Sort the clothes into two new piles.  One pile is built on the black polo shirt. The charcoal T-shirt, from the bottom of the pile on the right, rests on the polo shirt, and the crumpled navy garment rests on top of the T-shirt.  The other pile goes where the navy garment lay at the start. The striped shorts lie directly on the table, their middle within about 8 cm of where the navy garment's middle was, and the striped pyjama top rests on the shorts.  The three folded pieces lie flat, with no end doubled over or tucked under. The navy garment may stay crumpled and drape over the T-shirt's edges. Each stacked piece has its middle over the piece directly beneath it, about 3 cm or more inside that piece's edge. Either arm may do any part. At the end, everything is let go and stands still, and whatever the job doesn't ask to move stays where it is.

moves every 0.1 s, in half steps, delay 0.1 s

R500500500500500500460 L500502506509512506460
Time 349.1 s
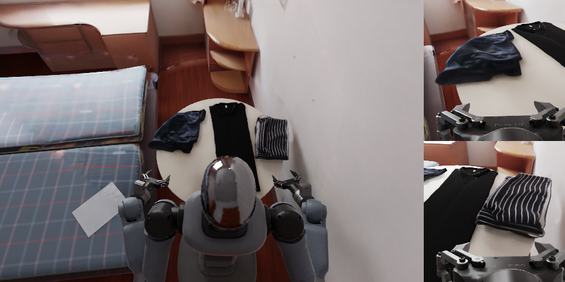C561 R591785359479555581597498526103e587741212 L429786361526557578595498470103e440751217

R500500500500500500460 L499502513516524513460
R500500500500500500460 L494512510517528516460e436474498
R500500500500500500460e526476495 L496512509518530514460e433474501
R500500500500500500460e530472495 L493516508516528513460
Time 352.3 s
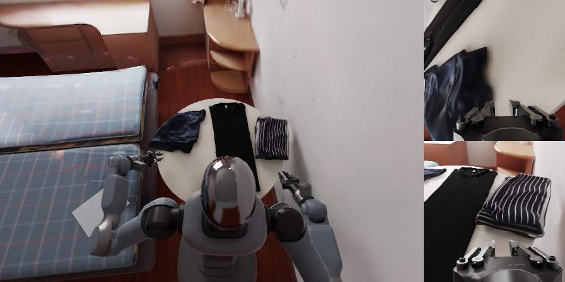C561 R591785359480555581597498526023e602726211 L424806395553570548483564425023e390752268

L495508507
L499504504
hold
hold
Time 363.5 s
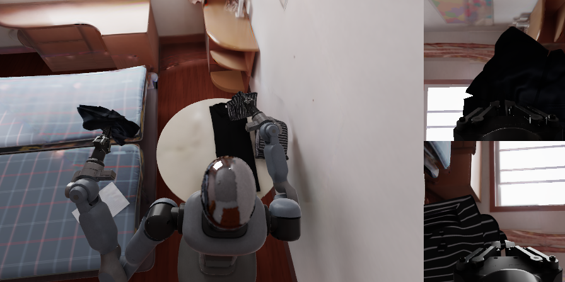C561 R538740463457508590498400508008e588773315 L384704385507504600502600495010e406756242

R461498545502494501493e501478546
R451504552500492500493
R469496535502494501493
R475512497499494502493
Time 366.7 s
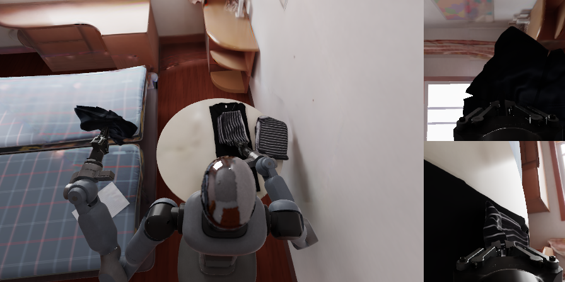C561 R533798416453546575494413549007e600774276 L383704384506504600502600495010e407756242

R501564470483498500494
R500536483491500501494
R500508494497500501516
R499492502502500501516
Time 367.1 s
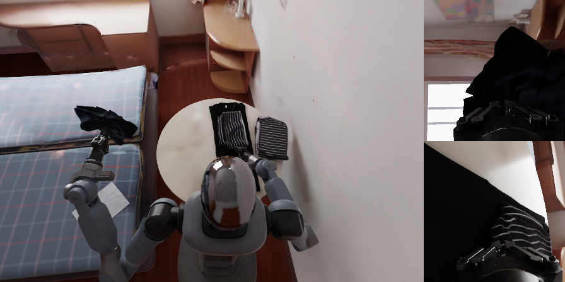C561 R533808412453553571493418557008e601774274 L383704384506504600502600495010e407756242

R499492504502500501513
R499490504
R499490504
R499490504
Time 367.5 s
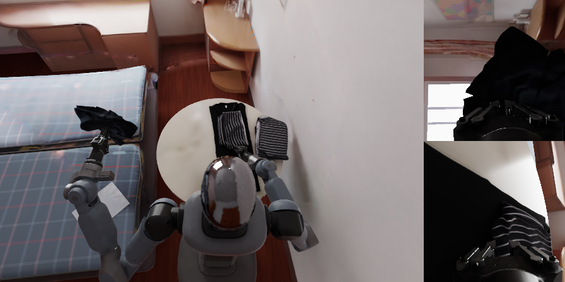C561 R533809412453553571493418557021e601774274 L383704384506504600502600495010e407756242

R499492504
R503464497
R506436490
R509426488
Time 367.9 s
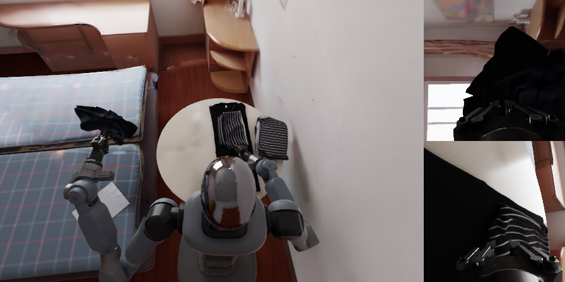C561 R533804411453553571493418557021e601773274 L383704384506504600502600495010e407756241

R504450491
R503460493e499500497
R504464491e499500497
R503462493
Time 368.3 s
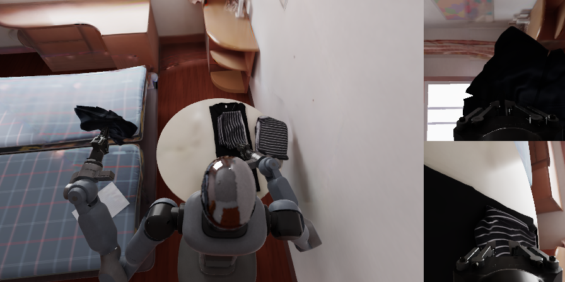C561 R535794409453553571493418557021e603772274 L383704384506504600502600495010e407756241

R502470494
R504476495
R503480497
R503484497
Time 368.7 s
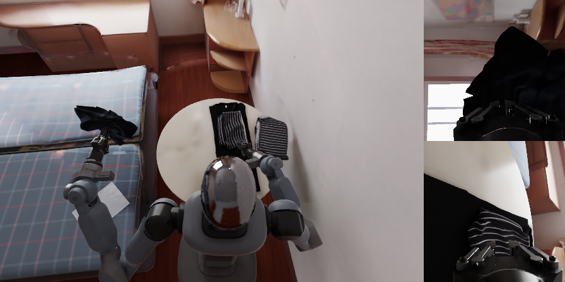C561 R535789408453552571493418556021e604772274 L383704384506504600502600495010e407756241

R501486498
R503486499
R503486499
R503488499
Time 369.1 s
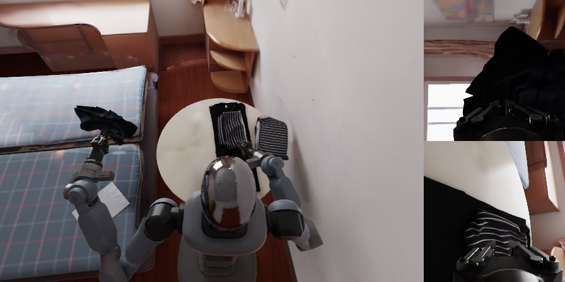C561 R536786408453552571493418556021e604772274 L383704384506505600502600495010e407756241

R501490498
R500494500
hold
hold
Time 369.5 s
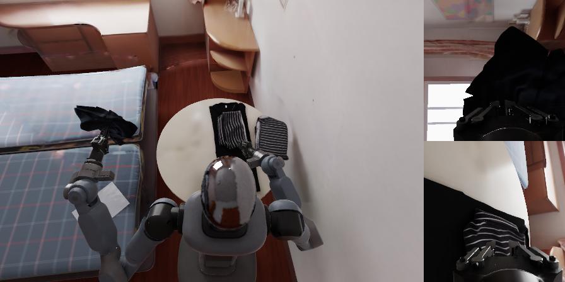C561 R536785408453552571493418556021e605772274 L383704384506505600502600495010e407756241

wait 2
R512504496497500501500e500500496
R543518489490504503500e499498480
R584534480483506504500e496498462
R617546465478508506500e491496447
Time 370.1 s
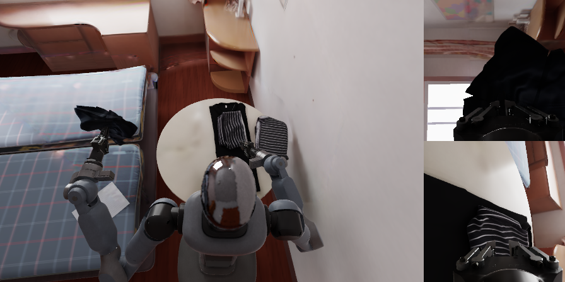C561 R541787406453555569495420560021e604771271 L383704384506505600502600495010e407756241

R644546452477512508500e489494435
R654542437477514508500e489490431
R654532428481514505500e490486434
R637522428485512505500e490486440
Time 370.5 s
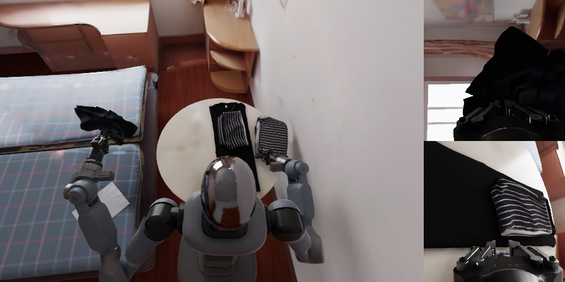C561 R568794395454562563504430572021e603770260 L383704384506505600502600495010e407756241

R609514438490508503500e491488453
R570510459493506501500e494492472
R529504481e499496487
R506502496
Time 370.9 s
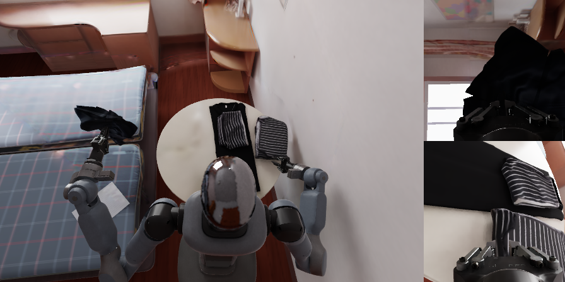C561 R587796384456565561509435576021e601768252 L383704384506505600502600495010e407756241

hold
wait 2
R499526514500502500500
R496544526500504500500
R492544525500504500500
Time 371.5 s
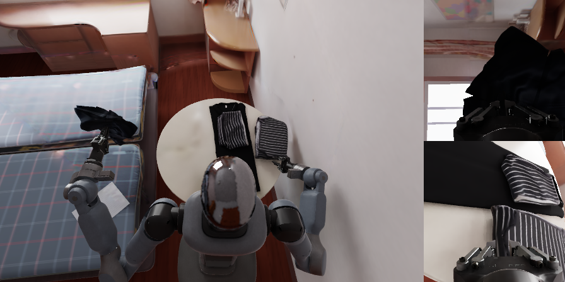C561 R587799386457566562509435575021e601768253 L383704384506505600502600495010e407756241

R498526527
R502516529
R504512527
R505510519
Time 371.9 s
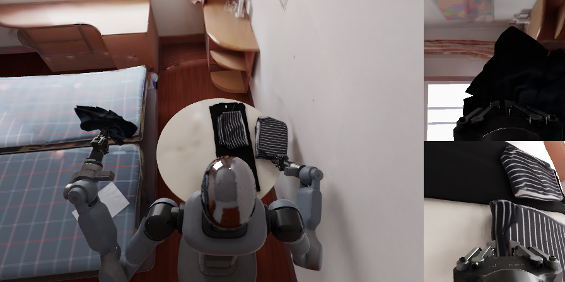C561 R587804392457565562511435575021e600770257 L383704384506505600502600495010e407756241

R502506516
R503504514
R503504514
R504504510
